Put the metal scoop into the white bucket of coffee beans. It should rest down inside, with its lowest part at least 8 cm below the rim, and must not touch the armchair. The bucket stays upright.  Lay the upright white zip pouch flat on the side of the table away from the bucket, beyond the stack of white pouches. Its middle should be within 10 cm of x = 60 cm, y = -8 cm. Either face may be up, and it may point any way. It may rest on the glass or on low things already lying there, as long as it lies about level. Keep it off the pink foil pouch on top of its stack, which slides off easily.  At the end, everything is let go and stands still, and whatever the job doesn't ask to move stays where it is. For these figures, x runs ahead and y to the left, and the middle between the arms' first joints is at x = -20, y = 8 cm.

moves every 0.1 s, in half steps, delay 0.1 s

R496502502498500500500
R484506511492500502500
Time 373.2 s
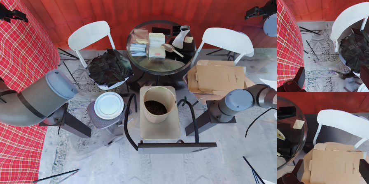C565 R649647427501587549600499500087 L338645422500587549600500500087

R469514521482500507500
R450520536473502511500
R438530545465504516500
R425538556457506518500
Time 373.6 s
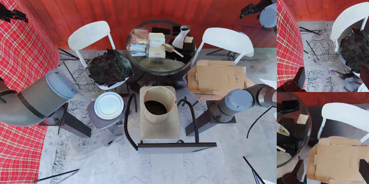C565 R641651433496594535600505499087 L338645422500587549600500500087

R415546560449508520500
R407554568443512523500
R403564573439516523500
R402574577437520523500
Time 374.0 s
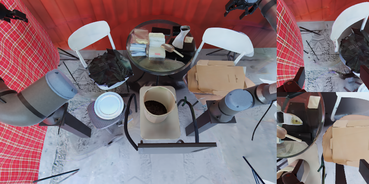C565 R625660444483599502598517488087 L338645422500587549600500500087

R400580579435522523500
R404586581433526523500
R408592582433528521500
R414596582435530517500
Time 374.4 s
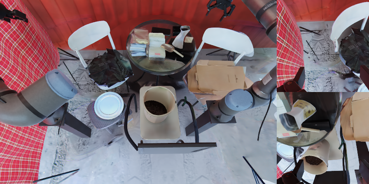C565 R607676459467588465591521465087 L338645422500587549600500500087

R422598580439530513500
R429598575442530511500
R441594567448528510500
R451586558456526508500
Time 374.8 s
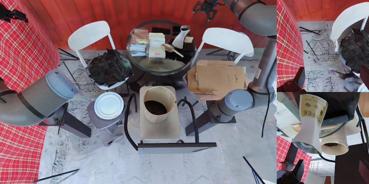C565 R595691471454570445583511445087 L338645422500587549600500500087

R462574548464522506500
R472558537472516503500
R485536523482510503500
R494516510492504500500
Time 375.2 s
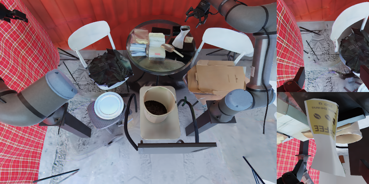C565 R588704479444555438575501433087 L338645422500587549600500500087

R500504504
hold
hold
hold
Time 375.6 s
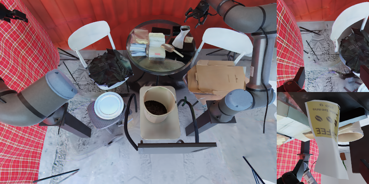C565 R587705480443554438574499433087 L338645422500587549600500500087

hold
R494508492
R487514485
R481518479
R479514479
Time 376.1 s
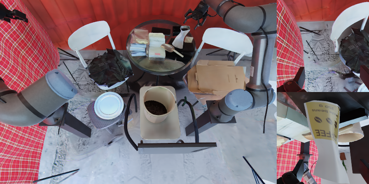C565 R586707478444554437574499433087 L338645422500587549600500500087

R481514479502498500500
R481516479
R481514481
R483512483
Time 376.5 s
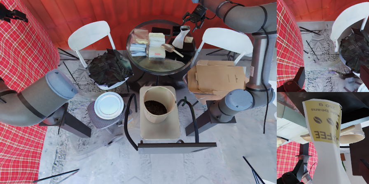C565 R582711474444554437574499433087 L338645422500587549600500500087

R485510485500498502500
R487510485
R487510485
R487510487
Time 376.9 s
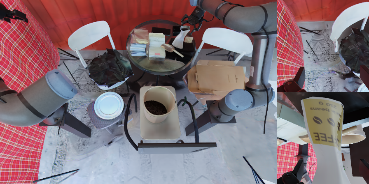C565 R580713471444554437575500434087 L338645422500587549600500500087

R487506489
R490506490
R492504490
R492504490500498500500
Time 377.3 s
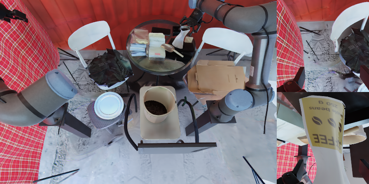C565 R579715470444554437575500434087 L338645422500587549600500500087

R492504490
R492504492
R494504494
R494502494
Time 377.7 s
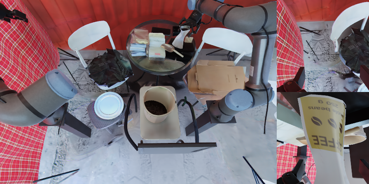C565 R577716468445554436576500434087 L338645422500587549600500500087

R496502494
R496502494
R496500496
R496500496
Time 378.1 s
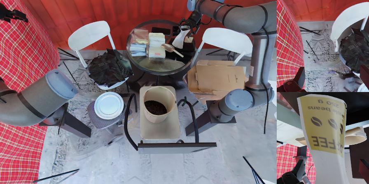C565 R577717467445554436576499434087 L338645422500587549600500500087

R496500496
R496500494
R496500494
R496500496
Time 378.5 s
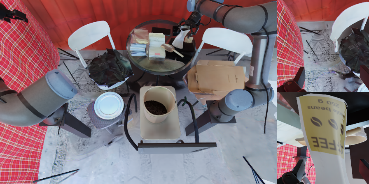C565 R576717467445554436576500434087 L338645422500587549600500500087

R496500496
R496500496
R496500494
R496500496502498500500
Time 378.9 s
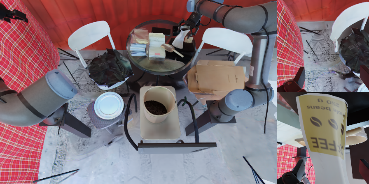C565 R576718466445554436576499434087 L338645422500587549600500500087

R496500496
hold
hold
hold
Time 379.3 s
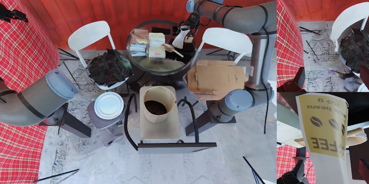C565 R575718466446554436576500435087 L338645422500587549600500500087

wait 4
R500500500500500500460
R500500500500500500460
R500500500500500500460
R500498500500500500460
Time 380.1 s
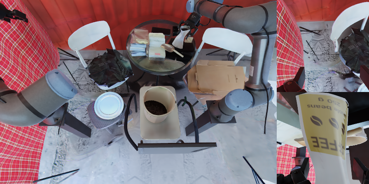C565 R575718466445554436576500435059 L338646422500587549600500500087

R500498500500500500460
R500498500500500500460
R500500500500500500460
hold
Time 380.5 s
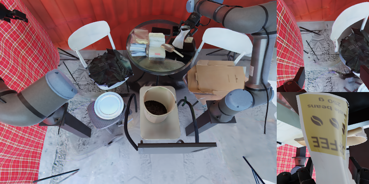C565 R575717466446554436576500435059 L338645422500587549600500500087

R500488500
R500476500
R500466502
R500466502
R500466502
R500466500
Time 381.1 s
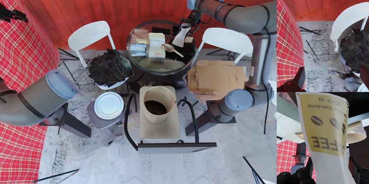C565 R575712466446554436576500435059 L338645422500587549600500500087

R500472500
R500472500500498502490
R500470502502496502490
R500466502504496502490
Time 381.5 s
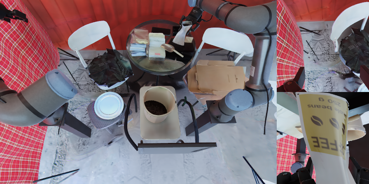C565 R575707466446554436577500436059 L338645422500587549600500500087

R500468502506496502490
R500466500506496502490
R500466500504494502490
R500470500504496502490
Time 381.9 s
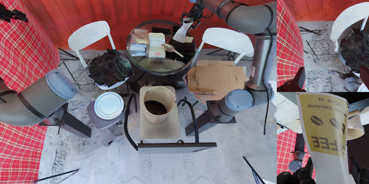C565 R575701466447555436578503438059 L338645422500587549600500500087

R500472502506494502490
R500472500508494504490
R500466500508492504490
R500466500508492504490
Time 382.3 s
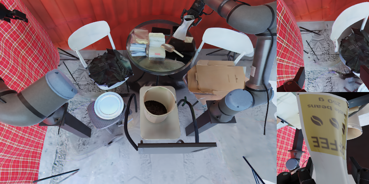C565 R575695466448557436580507441059 L338645422500587549600500500087

R500466502508492504490
R500468502508492504490
R500470502506492504490
R500482500504494502490
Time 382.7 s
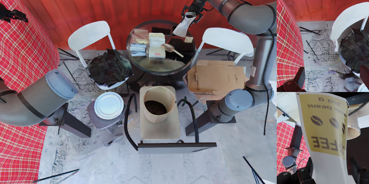C565 R575689466450559436583511445059 L338645422500587549600500500087

R500494500
hold
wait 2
R500504504502500500490
R497512512508496504490
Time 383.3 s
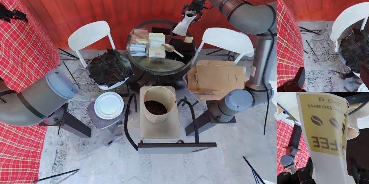C565 R575688466451559436584513447059 L338645422500587549600500500087

R493522526516488509490
R486536541527480517490
R483546555533474520490
R477554565541470524490
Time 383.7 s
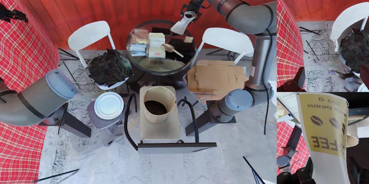C565 R573693472452564440587527459059 L338645422500587549600500500087

R474560577547464526490
R468566588553458528490
R464572596557454529490
R463574600561450529490
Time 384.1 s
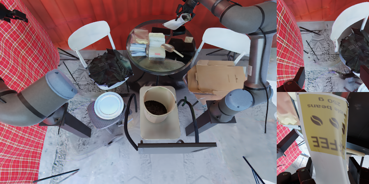C565 R568703485454573449587548489059 L338645422500587549600500500087

R461574604563448529490
R457572608565446527490
R455570608565444525490
R455566606567444521490
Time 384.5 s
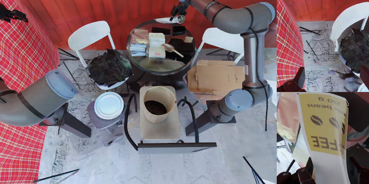C565 R560718507454583468570556545059 L338645422500587549600500500087

R455562602565444517490
R455556598563446515490
R456550592561448511490
R460544586557452509490
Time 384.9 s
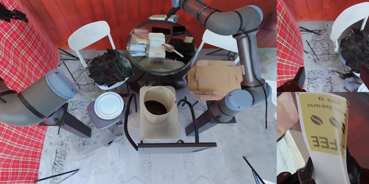C565 R552728525453587487542535584059 L338645422500587549600500500087

R464540576552456506490
R467534568546460506490
R471528555540466504490
R476520545532474502490
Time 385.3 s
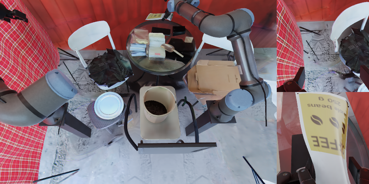C565 R546734538451587501517508598059 L338645422500587549600500500087

R484516533524482501490
R491510520516488499490
R496506508506494500490
R498502502
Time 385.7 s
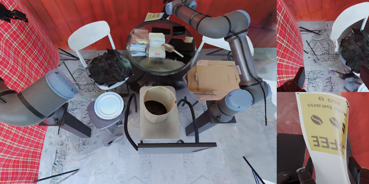C565 R544736542450587507508497600059 L338645422500587549600500500087

hold
hold
hold
hold
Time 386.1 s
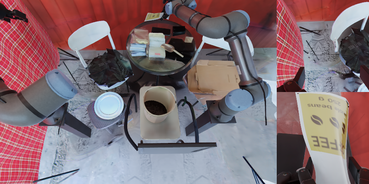C565 R543736542450587507507497600059 L338645422500587549600500500087

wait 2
R500512500
R500522500
R500528502
R500528500
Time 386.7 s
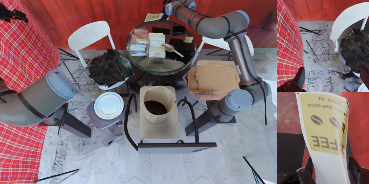C565 R543739542450587507508497600059 L338645422500587549600500500087

R500524500
R500522500
R500518500
R500516498
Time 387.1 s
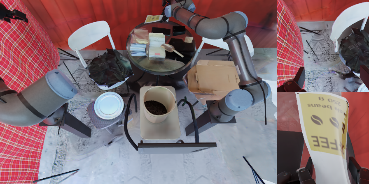C565 R543742542450587507508497600059 L338645422500587549600500500087

R502514498
R502516498
R500516500
R500514500
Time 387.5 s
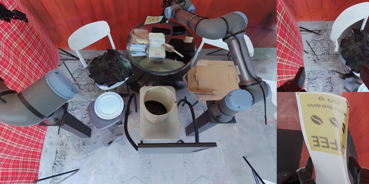C565 R543745542450587507508497600059 L338645422500587549600500500087

R500512500
R500508500
R500510500
R500510500
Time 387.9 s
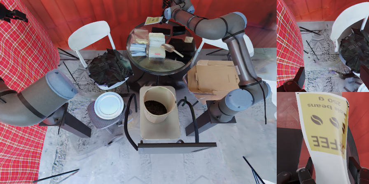C565 R543746542450587507508497600059 L338645422500587549600500500087

R500510500
R500506500502502500490
R500506500
R502506498
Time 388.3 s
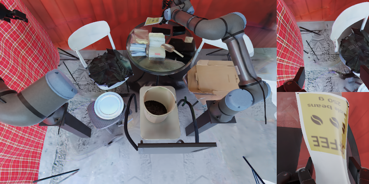C565 R543748542451587507508497600059 L338645422500587549600500500087

R498500500
R498502500
R498502500
R498504500
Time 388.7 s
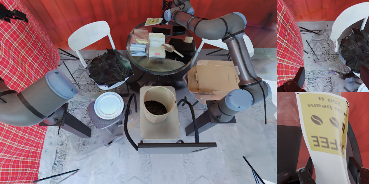C565 R544749542451587508509496600059 L338645422500587549600500500087

R498506500
R498508498
R498506498
hold
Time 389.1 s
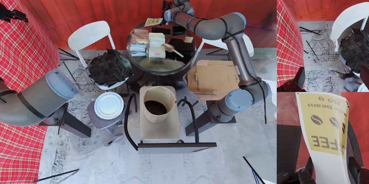C565 R544750542451587508509496600059 L338645422500587549600500500087

hold
hold
hold
R500500500500500500525
R500500500500500500525
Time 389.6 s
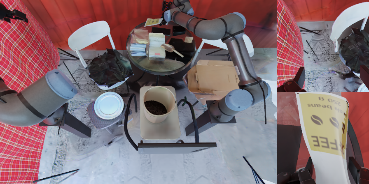C565 R543750542451587508509496600059 L338645422500587549600500500087

R500500500500500500525
R500498500500500500520
R506488500500500500508
R512478499
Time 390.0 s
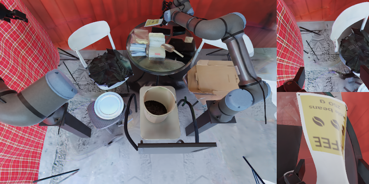C565 R543750542451587508508496600084 L338645422500587549600500500087

R516468497
R518466499
R518466499
R518466499
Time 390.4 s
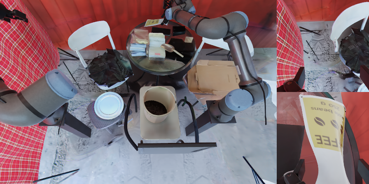C565 R546745542451587507508496600085 L338645422500587549600500500087

R514472499
R514474499
R514472499
R518466499
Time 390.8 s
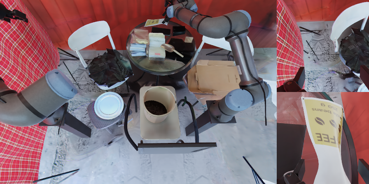C565 R548741541451587507508496600085 L338645422500587549600500500087

R518466497
R518466499
R518466497
R514472499
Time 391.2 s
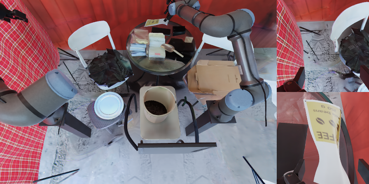C565 R551736541451587507508496600085 L338645422500587549600500500087

R508480500
R504492502
R502494502
R502494502
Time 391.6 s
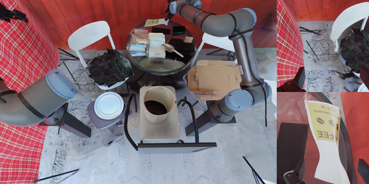C565 R552733541451587507508496600085 L338645422500587549600500500087

R502494502
R502494502
R502496502
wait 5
R500500498
R498498492
R497498482500504502500
R495498470500506502500
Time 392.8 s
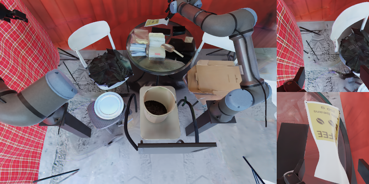C565 R552733540450586508509496600085 L338645422500587549600500500087

R494498458502508504500
R495496446502510504500
R499498434502512504500
R500496424502514504500
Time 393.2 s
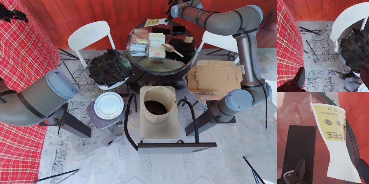C565 R552732533449585512514495599085 L338645422500587549600500500087

R504496412502514506500
R509494399502514508500
R515494387502514510500
R522494377502516510500
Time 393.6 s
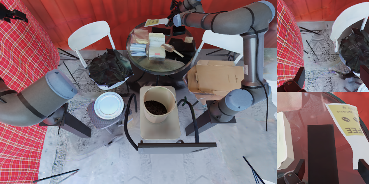C565 R553731516447583518523494597085 L338645422500587549600500500087

R528494369502516510500
R534494362500516510500
R537492358500514510500
R543492356501514512500
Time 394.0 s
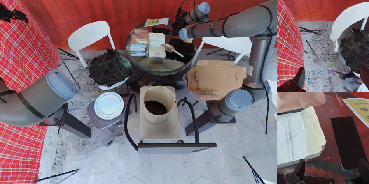C565 R560729489443578525535495594085 L338645422500587549600500500087

R547492358503514512500
R549494360501514512500
R550494366500512510500
R548494376498510510500
